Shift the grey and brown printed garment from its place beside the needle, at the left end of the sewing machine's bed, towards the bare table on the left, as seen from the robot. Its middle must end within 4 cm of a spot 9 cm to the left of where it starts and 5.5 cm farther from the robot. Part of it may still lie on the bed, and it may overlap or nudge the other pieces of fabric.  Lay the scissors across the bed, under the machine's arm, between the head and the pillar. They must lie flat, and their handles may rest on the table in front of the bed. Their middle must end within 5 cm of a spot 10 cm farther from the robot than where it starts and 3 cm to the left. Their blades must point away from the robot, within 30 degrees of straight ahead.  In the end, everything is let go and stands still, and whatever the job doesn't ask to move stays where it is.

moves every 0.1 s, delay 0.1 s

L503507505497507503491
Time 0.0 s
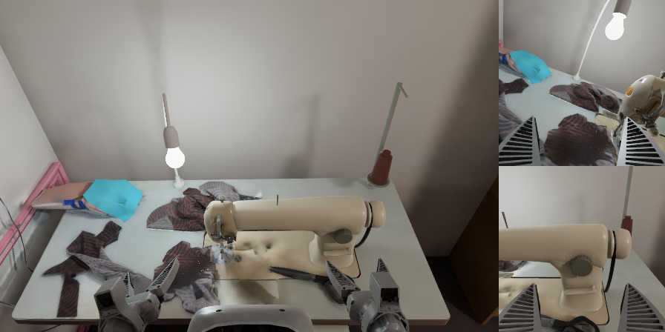C542 R558692374498535594600502501119e540650212 L433694374502538592595469511118e444651213

L506514511494514507491
L512512516494517508487e445543530
L513510517494517508492e440540536
L511513516493517508488
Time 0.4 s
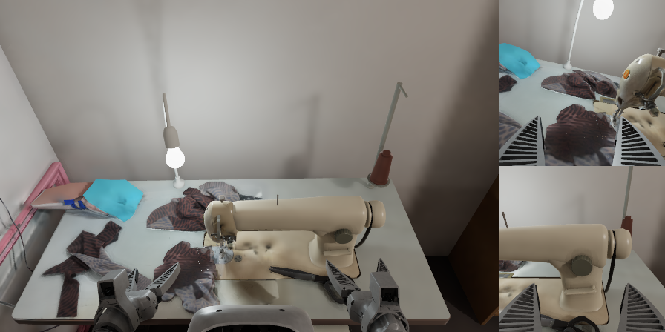C542 R558692374498535594600502501119e540650212 L434700377514547587598479496103e431662221

L510514516493517508491
L509513517494517508487
L508514516494518509491e438506553
L507514515493517509488e438496554
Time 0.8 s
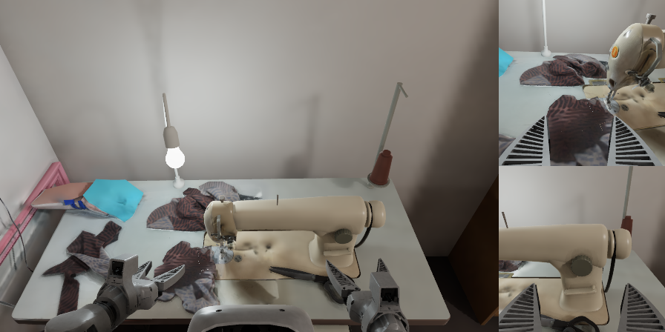C542 R558692374498535594600502501119e540650212 L439706383528558577596488474086e409672240

L505515514493517510492
L502515515493516510487
L505515514493517509491
L501507510496510506500
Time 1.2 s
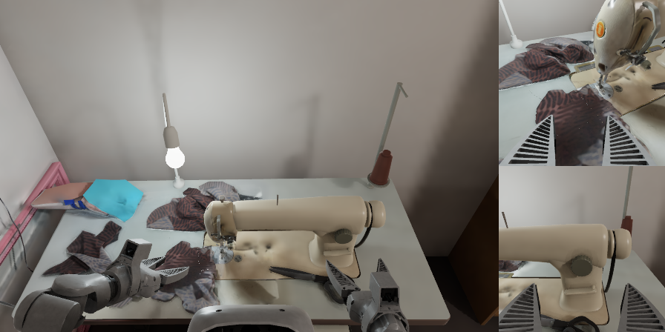C542 R558692374498535594600502501119e540650212 L442713388537569562588495452068e388668261

L499506509497508505491
L504511507495510505491e473470534
L502508509496510506500e473465536
L496502509499505505500
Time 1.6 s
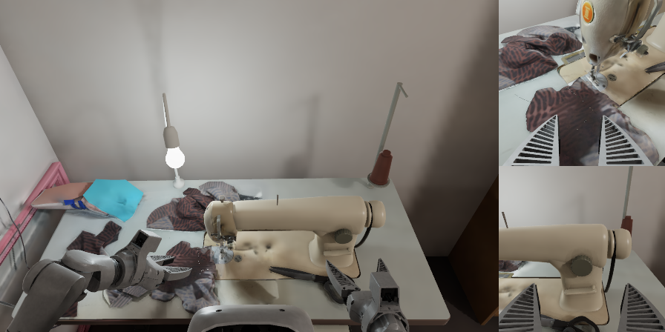C542 R558692374498535594600502501119e540650212 L444717390541576551580497440058e378660274

L498501507499504503492
L502504505498505502492
L502503507498506502500e488474521
L501502507498505503500e488472520
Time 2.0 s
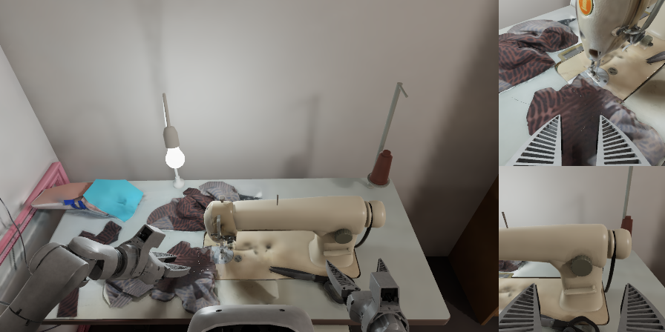C542 R558692374498535594600502501119e540650212 L445719392541579546576499435050e373652283

L497502508499504504500
L499501507499504503500
L501500506499504502500
L500498505e496484508
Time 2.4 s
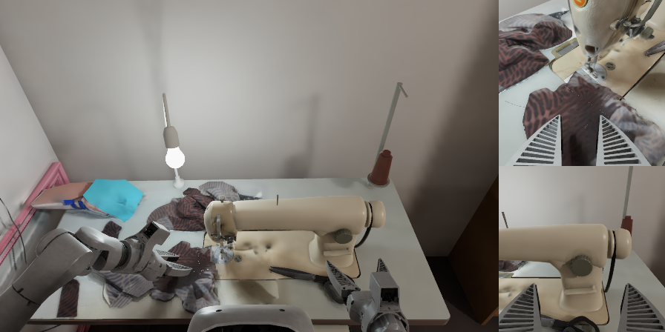C542 R558692374498535594600502501119e540650212 L445722393540582541571500430050e370645290

L499497504e497488502
L498499502
hold
hold
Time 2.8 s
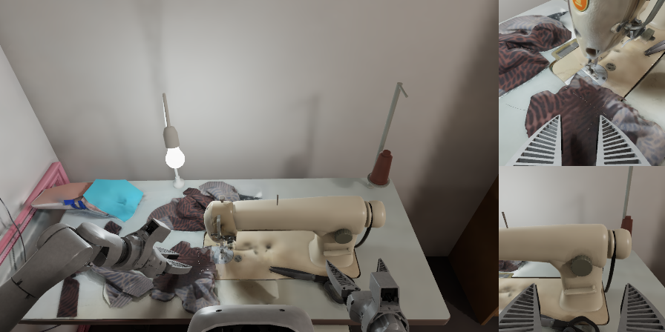C542 R558692374498535594600502501119e540650212 L445721395540582540570500429050e370641292

hold
L504511505
L508522510
L503515512
L499506509e499494503
L498505504e498492501
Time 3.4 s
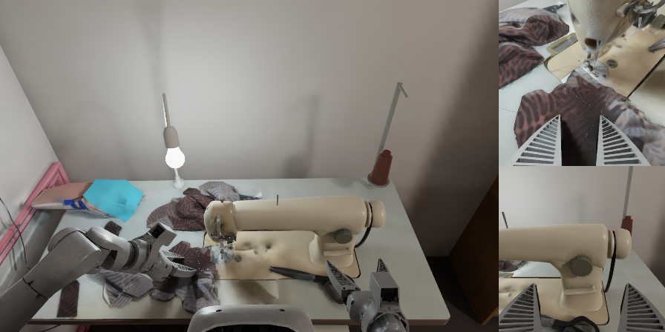C542 R558692374498535594600502501119e540650212 L447728396541582540570500429050e370643295

L498506501
L494504502
L490502505
L481501509
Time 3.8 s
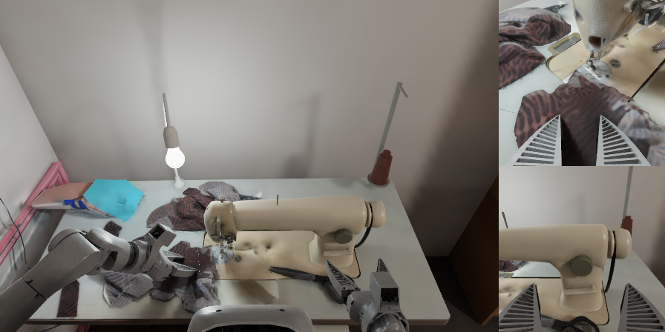C542 R558692374498535594600502501119e540650212 L447729398541582540570499429050e370641295

L475501513
L472501515
L474501514
L474500515
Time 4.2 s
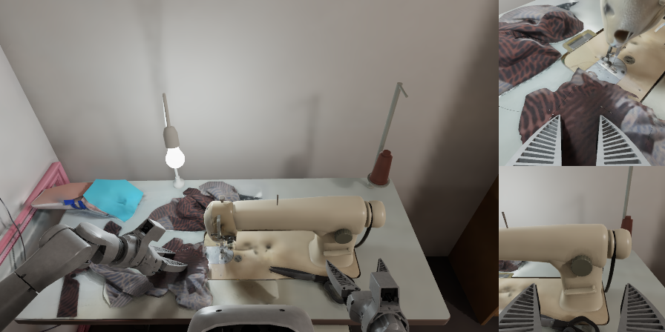C542 R558692374498535594600502501119e540650212 L438729402541582540570499429050e369637296

L473500515e500502502
L473499516e501505501
L477499515
L481499512
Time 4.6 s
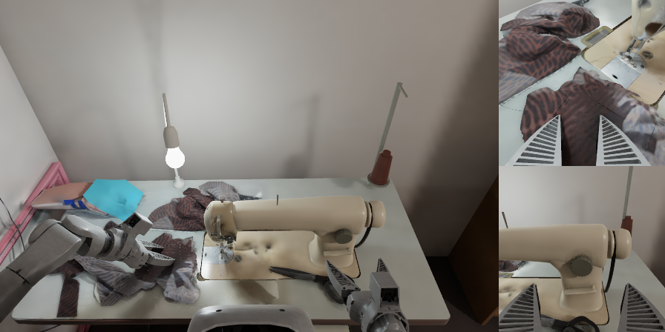C542 R558692374498535594600502501119e540650212 L429730407541582540570499429050e369636297

L484499510
L491494505
L495487503e500504497
L495472498e499499492
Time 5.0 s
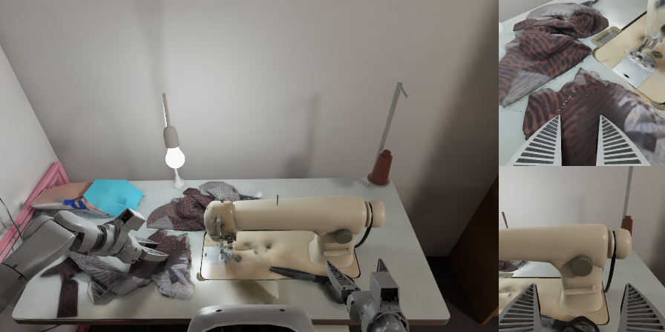C542 R558692374498535594600502501119e540650212 L424728411541582541570500429050e369635298

L495464492
L484466482
L476471474
L486493476497500500500e498498482
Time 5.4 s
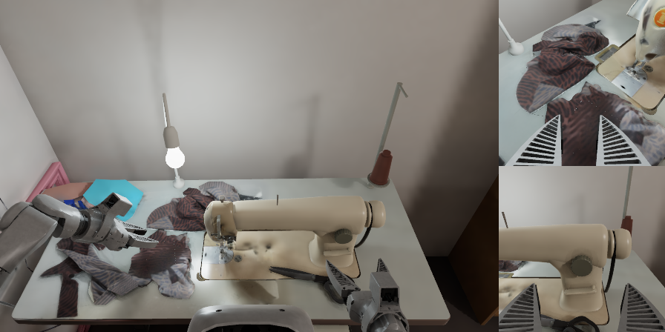C542 R558692374498535594600502501119e540650212 L418710409541580543571502429050e368631293

L496510485497500501500e500505494
L501505495
L499501499
L498501499
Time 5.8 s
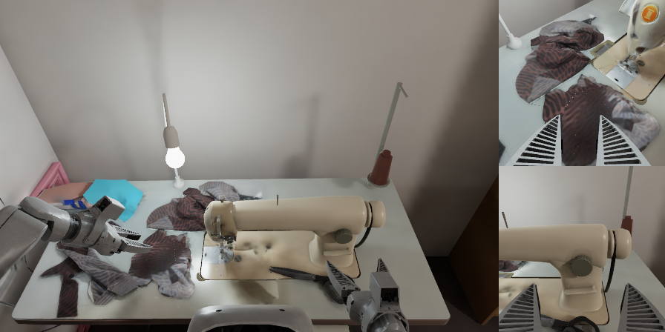C542 R558692374498535594600502501119e540650212 L417710405541582541570500429050e367631289

L498501499
hold
hold
hold
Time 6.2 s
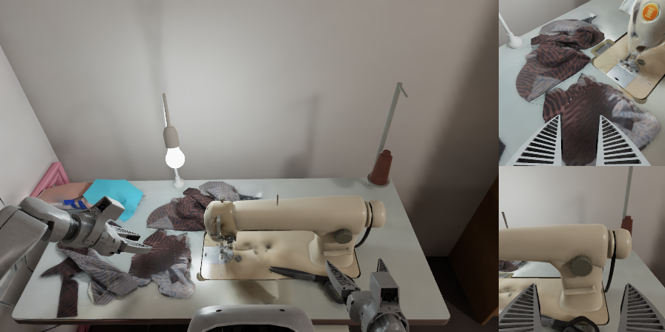C542 R558692374498535594600502501119e541651212 L416710404541582541570500429050e367631289

R500506501496493497500
R499512501492487494500
R496512503492485494500
R495511504492484494500
R496511505491484494500
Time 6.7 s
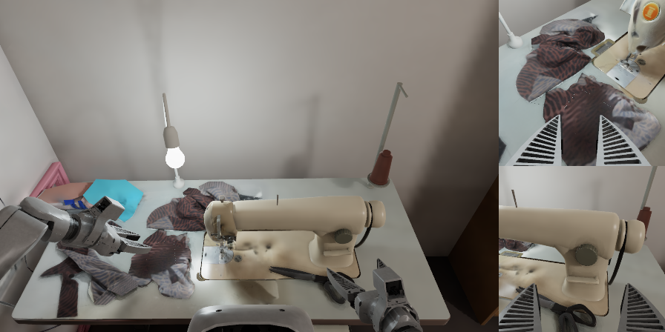C542 R558698374486546588598495518119e552660218 L416710404540582541571501429050e367631289

R496510505492484493500
R496510505492483493495e561521539
R497513504491483493495e563512541
R499513504491484493500
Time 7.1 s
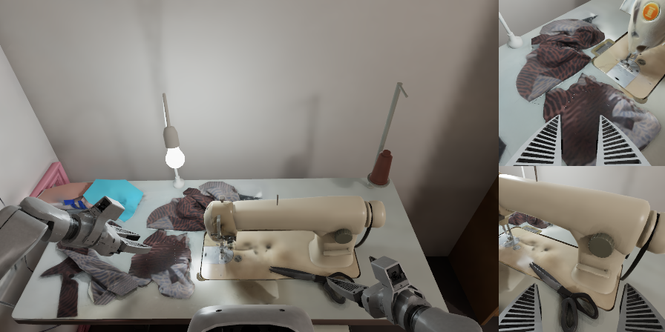C542 R557703375472559576591491541115e573671232 L416710404540582541571501429050e367631289

R499513503491484493500
R500512504492484492500
R501512504492484492500
R501513503491484493500
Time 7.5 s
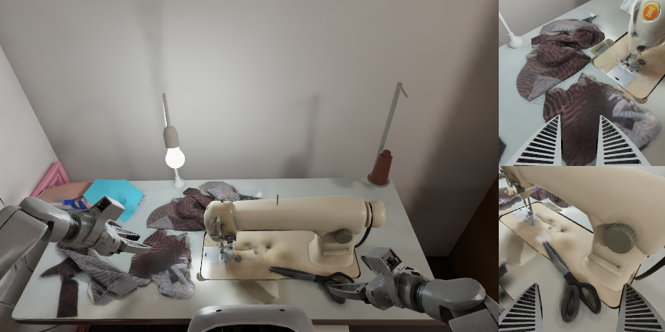C542 R557709375462571560578489562114e595670249 L416710404540582541571501429050e367631289

R501513503491484493500
R500513503491484492495e539469545
R500511503491484492495e534466545
R501506503495490495500
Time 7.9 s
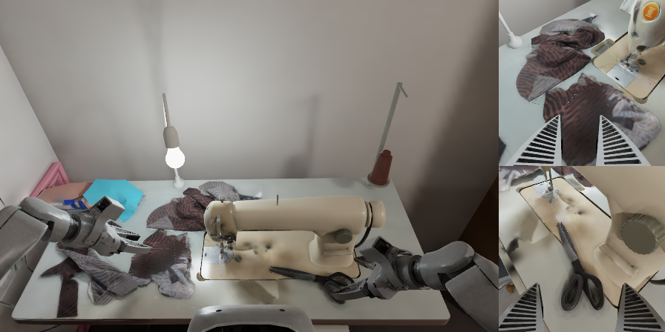C542 R557715375459582540561492579110e611661265 L416710404540582541571501429050e367631289

R501504504497491496500
R498508500495489496500
R500506503495490496500
R501501504497494497500
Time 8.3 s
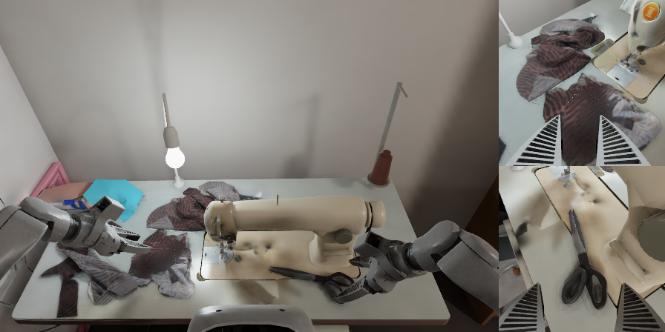C542 R557719375459587528549495587109e617653276 L416710404540582541571501429050e367631289

R501500504498495497500
R499503501497494498500e502495516
R500503502497493498500e502495518
R501501507498494497500
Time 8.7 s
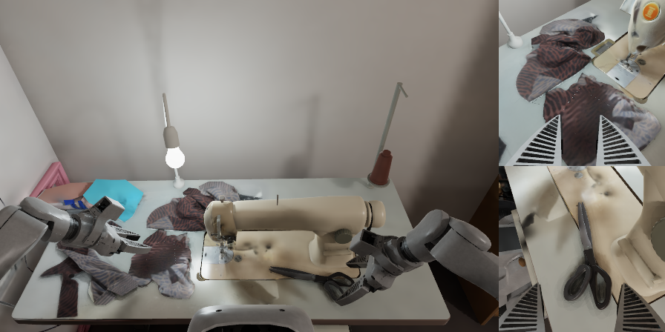C542 R557721375460590519541499591109e619648284 L416710404540582541571501429050e367631289

R502501507498494496500
R502497507500496498500
R503494508e498504503
R500498502e498508500
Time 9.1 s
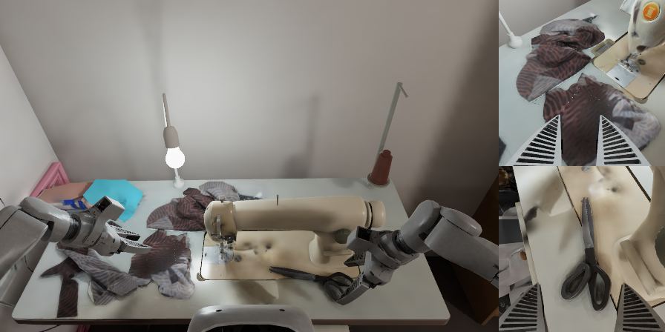C542 R557722376462591514535500594109e620644290 L416710404540582541571501429050e367631289

R498499500
hold
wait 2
R500511503500498500492
R500521506500496500492
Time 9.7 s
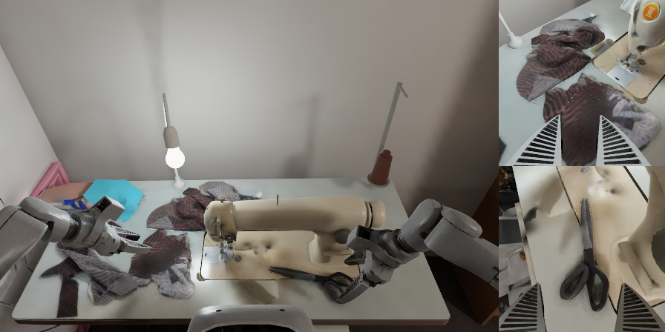C542 R557723376461591513534501594107e620646290 L416710404540582541571501429050e367631289

R501510511502498500500
R501504512e494516502
R499510506e492521500
R495510501
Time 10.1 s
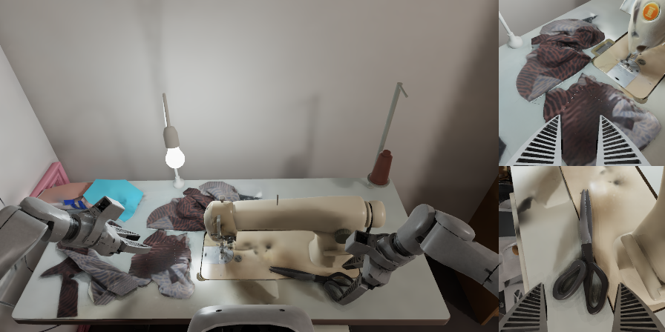C542 R557729378461591513532500595101e619648291 L416710404540582541571501429050e367631289

R498508502
R499507502
R499505504
R499503504e496509501
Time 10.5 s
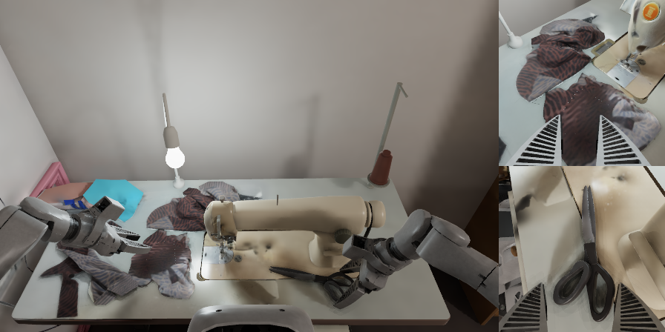C542 R556732377461591513532501595101e617652290 L416710404540582541571501429050e367631289

R500501504e496508501
R498500501500500500460
R500500501500500500460
R500500501500500500460
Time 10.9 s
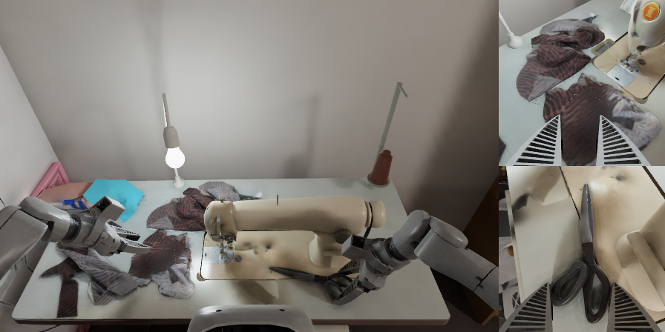C542 R556733378461591513532500595084e617654290 L416710404540582541571501429050e367631289

R500500501500500500460
R500500500500500500460
R500496500
R500493499
